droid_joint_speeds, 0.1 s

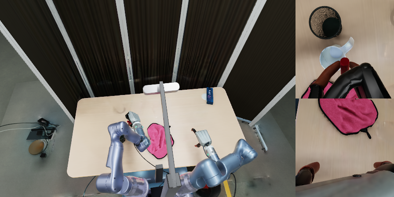R joints 22 -75 -17 -108 -75 96 -32, 311 -285 183, 28 43 -86, 93 9 35, 95, tips -9 76 138, -12 158 142, -21 86 87, -36 86 75, -51 88 65. L joints -101 -93 -6 -94 -32 89 80, 462 173 204, 5 24 -97, 99 -14 1, 12, tips 22 95 109, 45 111 134, 39 78 83, 51 81 67, 66 79 55. Camera -162 50 1397, 57 -2 -82, -7 -100 -3

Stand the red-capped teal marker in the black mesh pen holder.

[0.00, 0.00, 0.00, 0.00, 0.00, 0.00, 0.00, 0.00, 0.000, 0.000, 0.000, 0.000, 0.000, 0.000, 0.000, 0.000, 0.000, 0.000, 0.000, 0.000, 0.000, 0.000, 0.000, 0.01, 0.00, 0.22, -0.20, 0.09, 0.19, 0.00, 1.00, 0.000, 0.000, 0.000, 0.000, 0.000, 0.000, 0.000, 0.000, 0.000, 0.000, 0.000, 0.000, 0.000, 0.000, 0.000]
